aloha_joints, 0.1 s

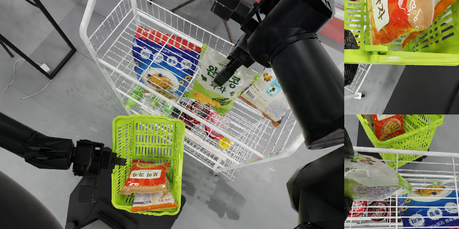R joints -85 -28 93 -68 -19 38 80, 510 -128 152, -25 23 -94, 97 4 -25, 52. L joints -18 39 -90 -107 -73 23 -57, 143 40 -133, 14 -18 -97, -37 90 -22, 7. Camera 191 -163 749, 24 15 -96, 52 -85 0
[-0.311, 0.676, -1.576, -1.866, -1.280, 0.394, -0.999, 0.07, -1.488, -0.482, 1.620, -1.185, -0.338, 0.661, 1.402, 0.53]

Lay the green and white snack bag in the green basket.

[-0.311, 0.676, -1.576, -1.866, -1.280, 0.394, -0.999, 0.00, -1.490, -0.479, 1.620, -1.180, -0.340, 0.658, 1.410, 0.44]
